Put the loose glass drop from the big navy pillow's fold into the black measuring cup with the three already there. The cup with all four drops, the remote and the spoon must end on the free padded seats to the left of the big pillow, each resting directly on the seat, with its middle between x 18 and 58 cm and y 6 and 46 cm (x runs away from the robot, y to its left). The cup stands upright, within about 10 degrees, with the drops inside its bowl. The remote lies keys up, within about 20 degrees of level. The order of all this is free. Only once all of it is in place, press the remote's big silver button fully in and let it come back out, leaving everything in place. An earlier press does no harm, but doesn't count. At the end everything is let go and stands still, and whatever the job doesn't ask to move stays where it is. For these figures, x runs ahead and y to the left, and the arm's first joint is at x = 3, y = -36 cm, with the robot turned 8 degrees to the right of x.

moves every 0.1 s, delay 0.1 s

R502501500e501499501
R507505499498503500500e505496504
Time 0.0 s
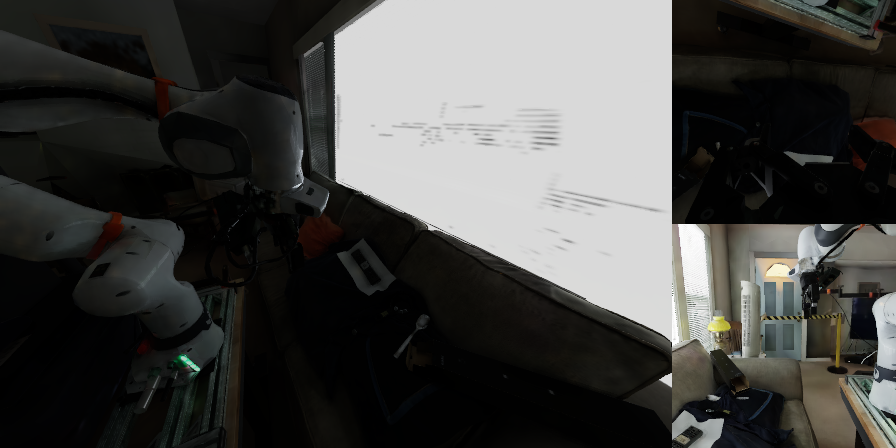C529 R468577347491597522447477582088e356498317

R515510497496507499500e511492508
R525517495494513499500e519487513
R534525492492517498500e527482519
R541534488489521498500e536478525
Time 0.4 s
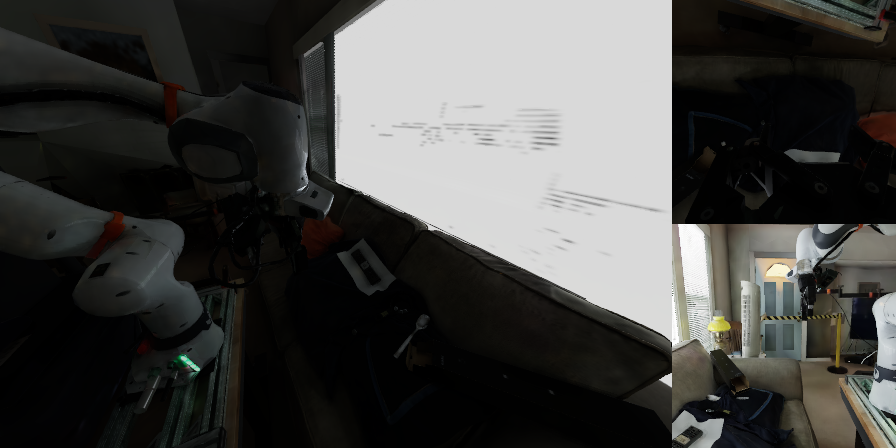C529 R472580347493598521452478585088e359496318

R546541485487524498500e545476530
R549548483487527497500e554476532
R552555482487529497500e562477533
R551561482488530496500e570480533
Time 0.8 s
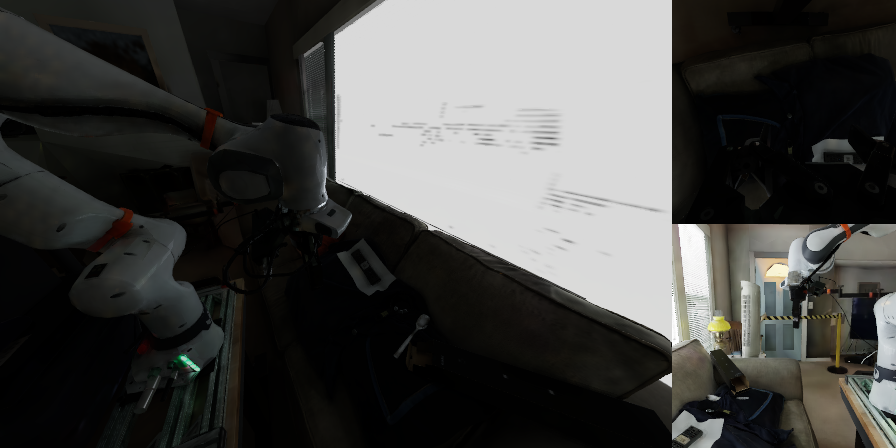C529 R486593344502599511477490597088e372490326

R550567483489530496500e577484531
R546572486491530495500e583490529
R542576489493530495500e588496525
R536580493496529494500e590504521
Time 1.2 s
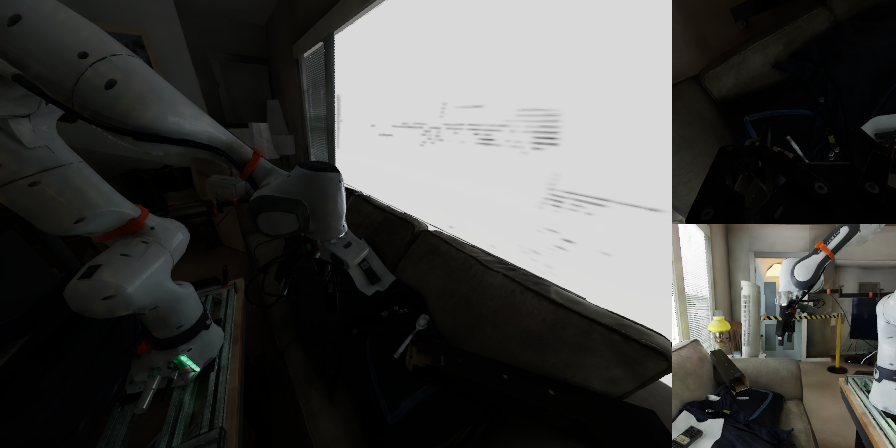C529 R498609341508600502502498600088e390486333

R530582498499529494500e591511516
R522583504502528494500e591518511
R514582510505528494500e589525506
R507580515508528494500e585531501
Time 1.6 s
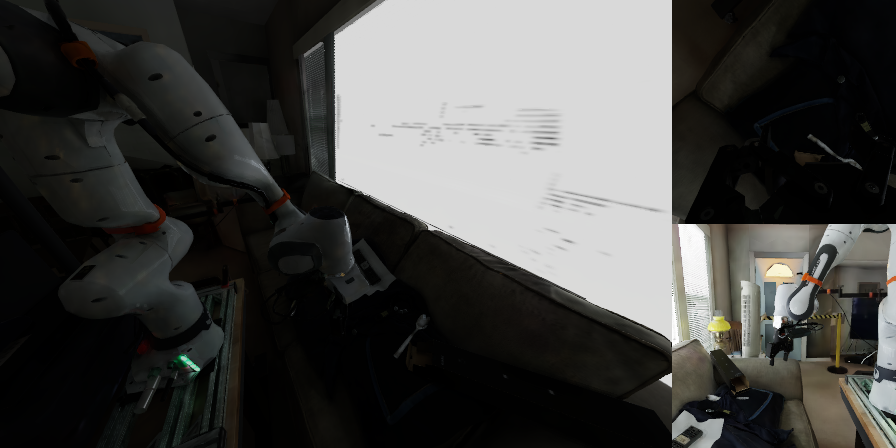C529 R507635341516599498534497594088e417490337

R501576520511527495500e580536496
R495570524514527496500e574540492
R491562527516526496500e567542489
R489554529517525497500e559543487
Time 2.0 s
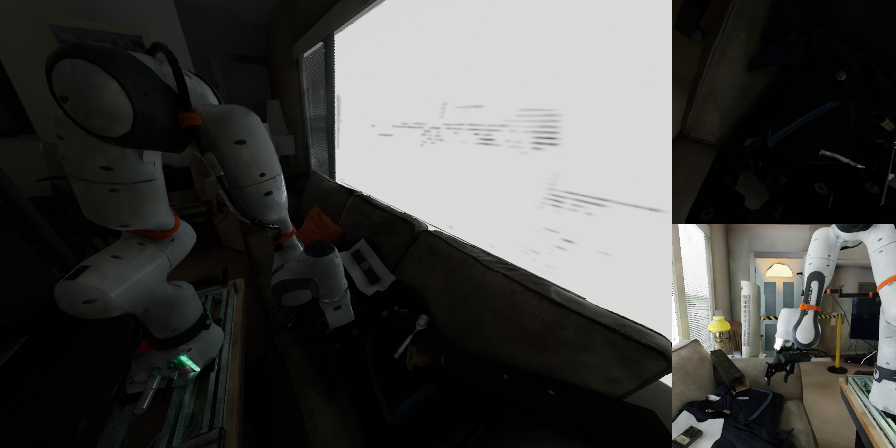C529 R505656348521598504557484581088e439499337

R487546529517524497500e551542485
R486538528517522498500e543540484
R487530525516521499500e536537485
R488523521514518499500e528531486
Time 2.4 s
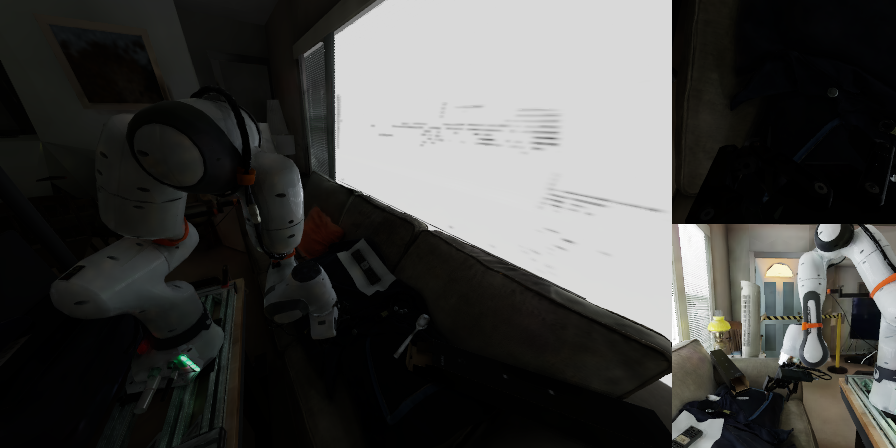C529 R500669356525596514572471563088e453510334

R491516517511514499500e520524488
R495509512508510500500e513517490
R499504506505507500500e507509492
R502500503503505500500
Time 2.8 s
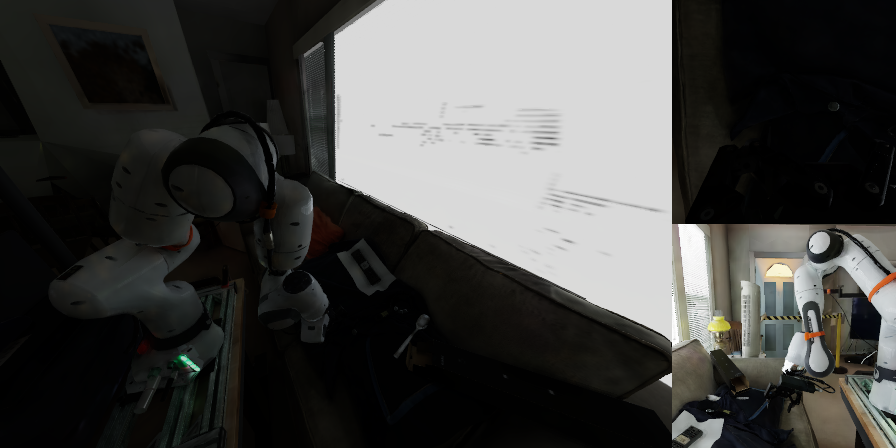C529 R497674360527594520578467553088e458517332

R504498501502503499500
R504497500502503499500
R504498500502502499500
R503498500
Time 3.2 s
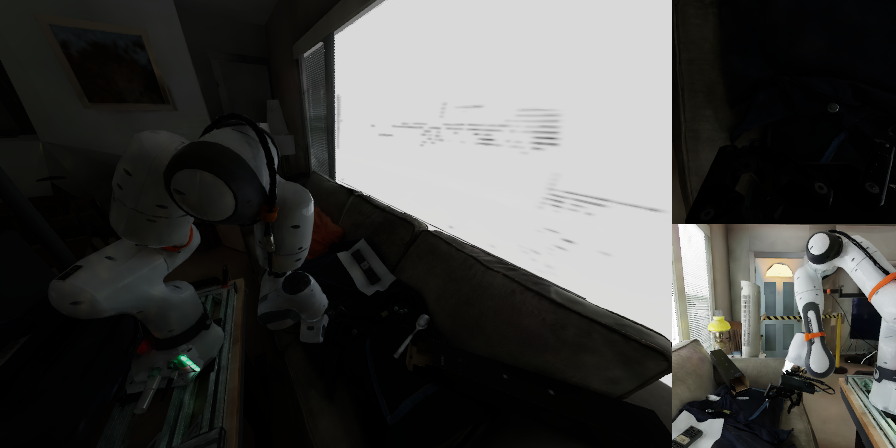C529 R497674361528594520578466552088e459517332

R502499500
hold
hold
hold
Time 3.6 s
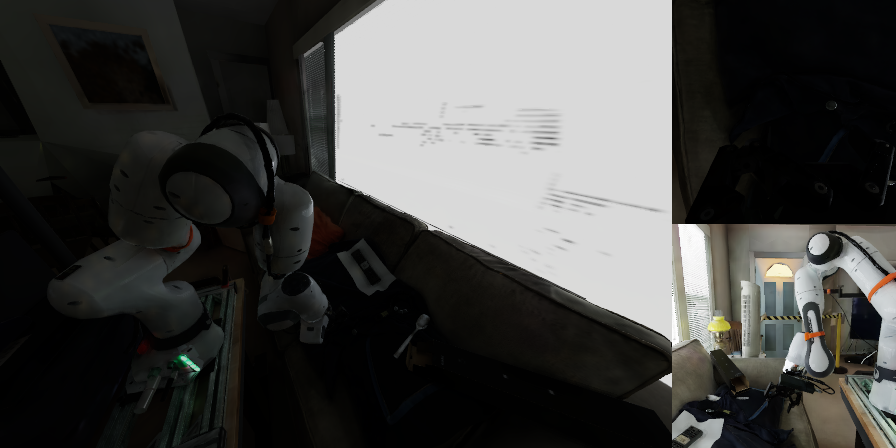C529 R498673360528594521579465550088e459517330

hold
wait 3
R506502503498502504460
R511505505496503508460
R519509509494506514461
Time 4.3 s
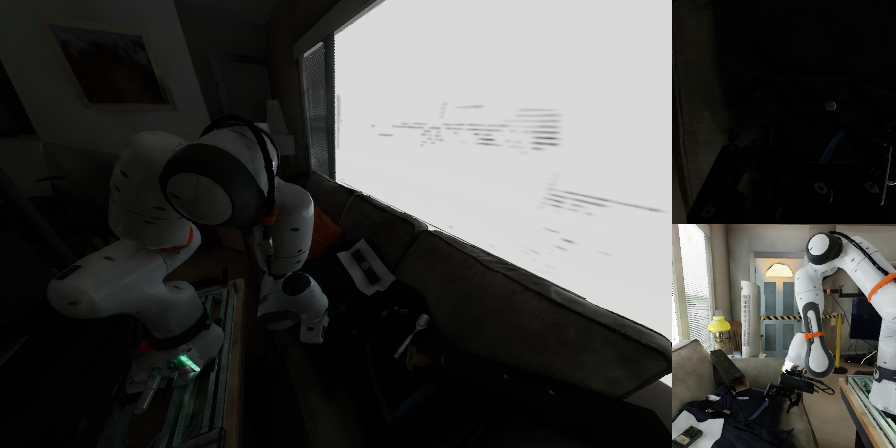C529 R499674361527594521580466550075e459517332

R525509512491507518471
R529507515490508520480
R529505515490508520490
R521501510492507514500
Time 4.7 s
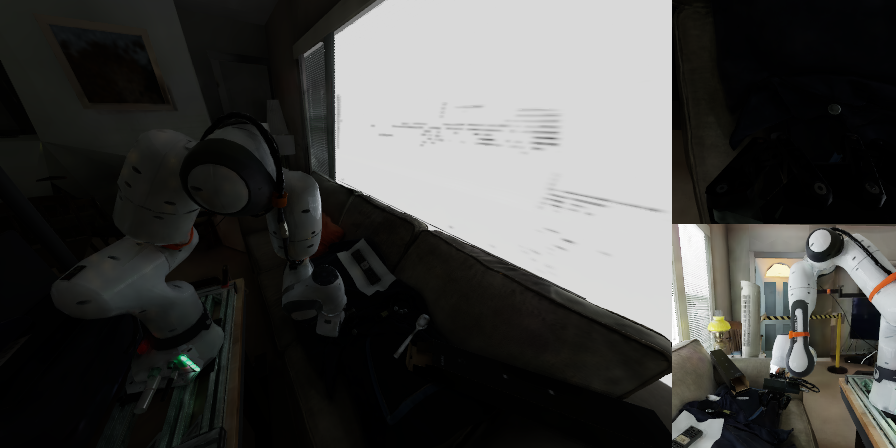C529 R506679365510599512588486546046e458517339

R515501505493506512500
R509503501494506512500
R507507501495504510500
R508510503497503506500
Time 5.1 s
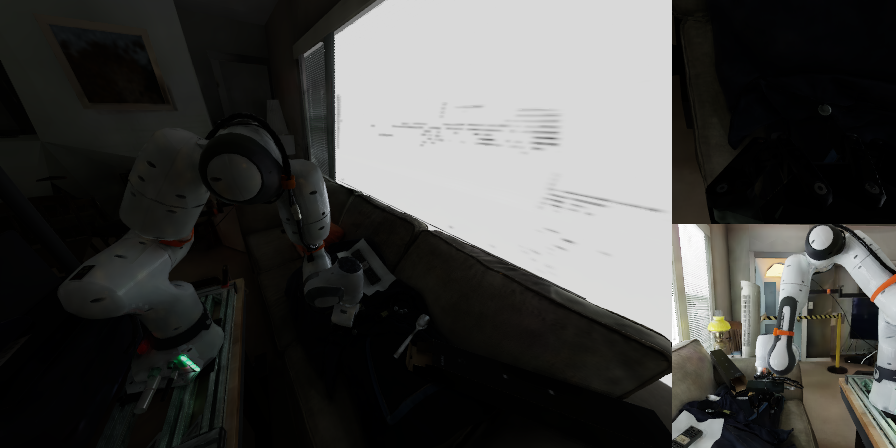C529 R511679366500600507591497542046e458517345

R507512505498502504500
R503511504498501503500
R502511503499501503500
R502509503499501503500
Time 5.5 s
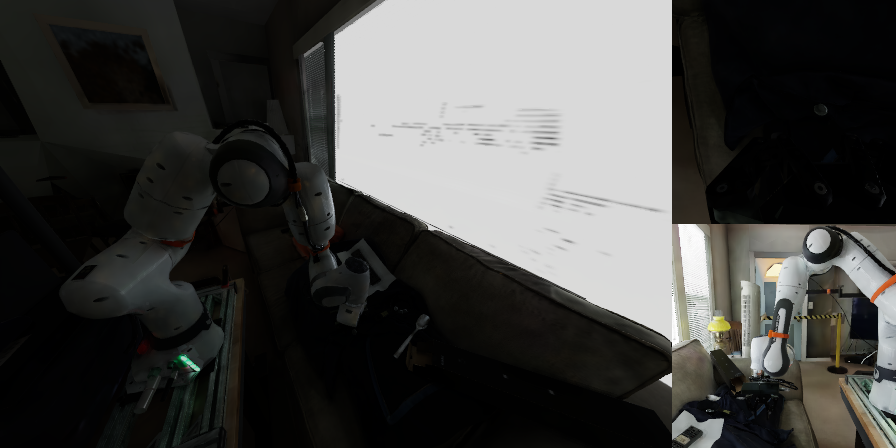C529 R513682367499600506591498541046e460520347

R502509502499501503500
R502509503
R501509503
R500506502
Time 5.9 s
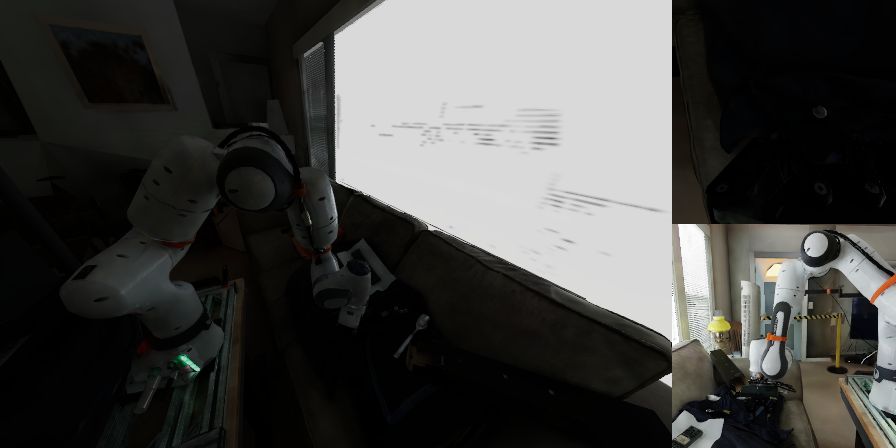C529 R514685368499600506591499541046e462522347

R499504502
R499501501
hold
R498499501
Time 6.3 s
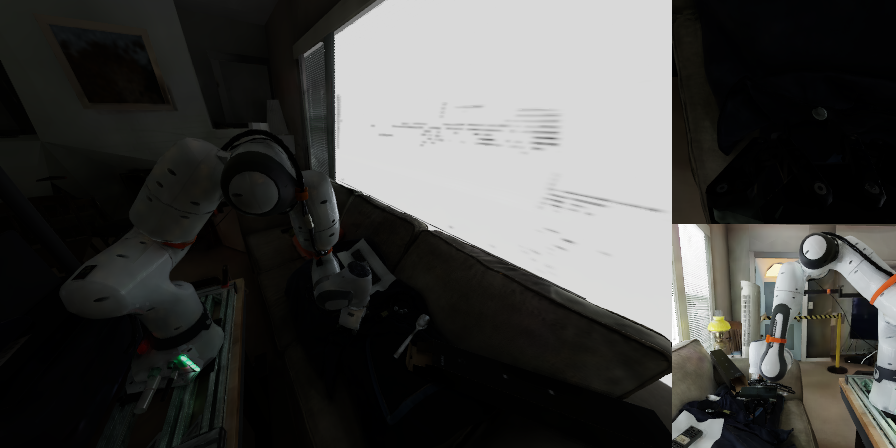C529 R514686368498600506591499541046e462523347

R498500501
R498499501
hold
hold
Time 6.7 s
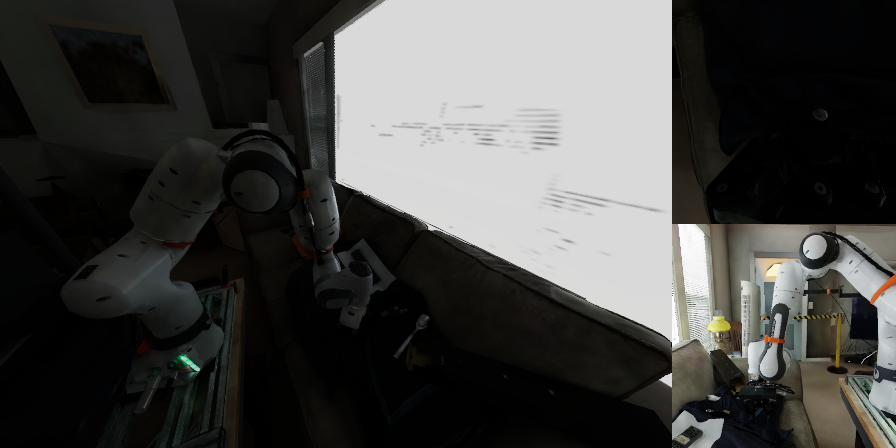C529 R514686368497600505592501540046e462523348

hold
hold
hold
hold
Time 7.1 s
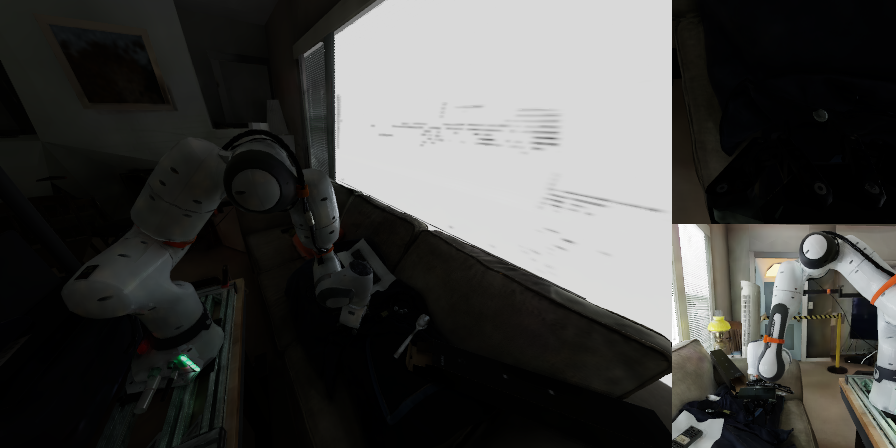C529 R514686368496600505592501540046e462523349

hold
hold
R499509501496500497500
R498518502491500494500
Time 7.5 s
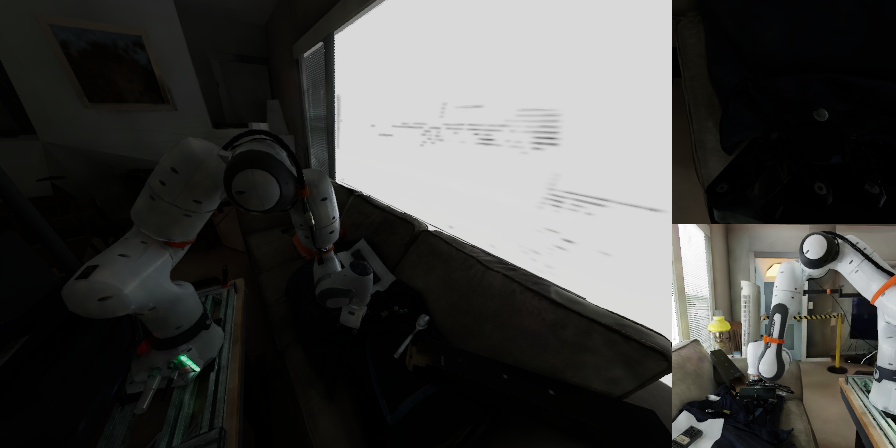C529 R514686368496600505591501541046e462524351

R498521503491500494500
R498523506494501495500
R500521506498501496500
R504519501500502497500
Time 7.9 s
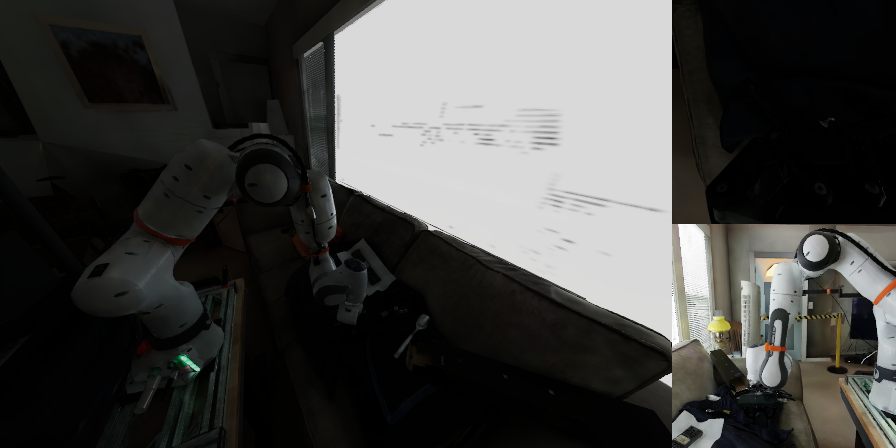C529 R512689369499600497591502542046e461525358

R505517499500502498500
R505516500500502498500
R505516500500502498500
R505515500500502498500
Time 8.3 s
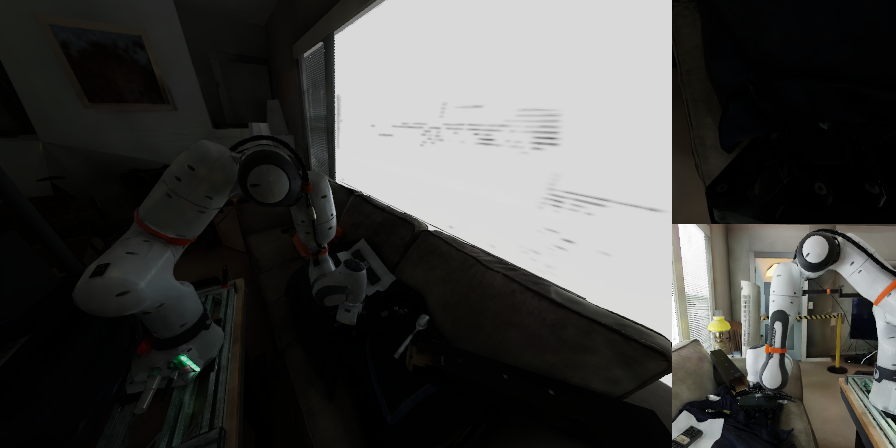C529 R512690369499600497591502542046e461526359

R505515500500502498500
R505515500500502498500
R504509500500502498500
R504503500500502498500
R503497500500502498500
R503492499500502498500
R502492499500502498500
R502493499
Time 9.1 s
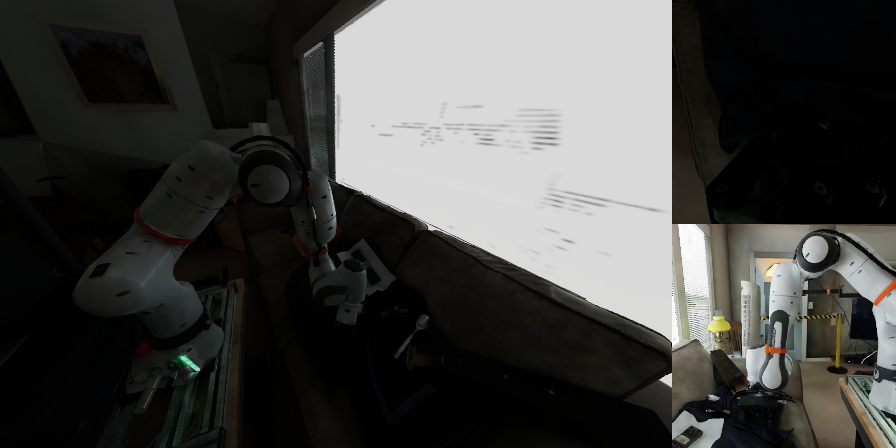C529 R512690369499600497591502542046e461526359

R502493500
R502493500
R502498500
R503502500
R503505501
R503509501
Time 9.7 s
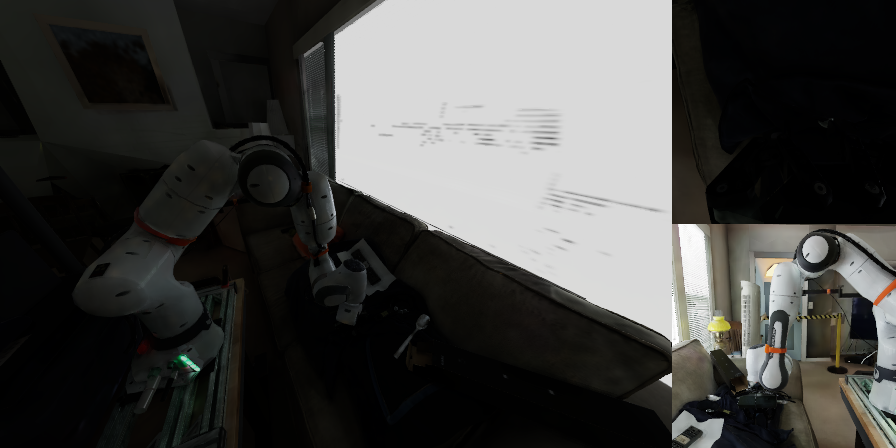C529 R512690368499600497591502541046e461526359

R503512501
R503515501
R503515501
R503515501
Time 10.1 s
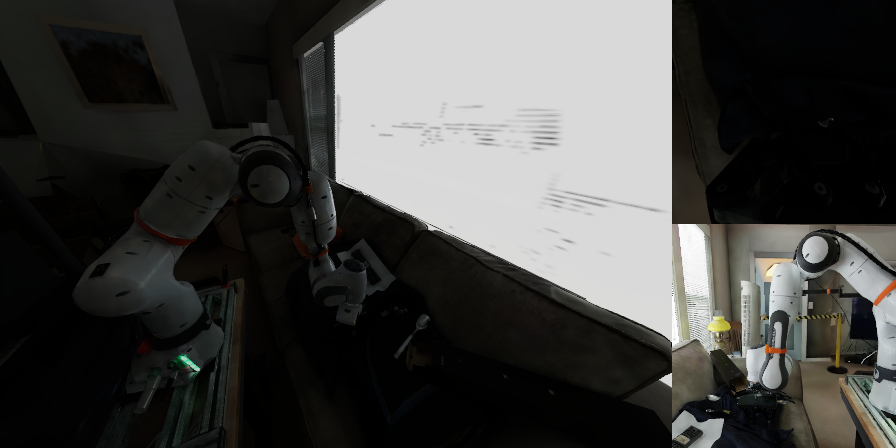C529 R513690368500600497591501540046e461526359

R503514501
R502514501
R502515501
R502515501
R502509501
R501503501
R501498501
R500492500
R500492500
R500493501
R500493501
R500493501
